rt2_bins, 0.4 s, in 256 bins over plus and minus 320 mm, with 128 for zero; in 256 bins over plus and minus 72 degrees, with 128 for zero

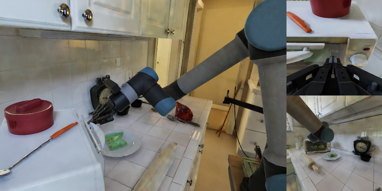R 676 -65 168, 72 39 -58, 47 -88 -1, 1. Camera 511 505 469, -3 -95 -31, -100 1 6

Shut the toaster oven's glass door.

0 128 128 128 128 128 128 255
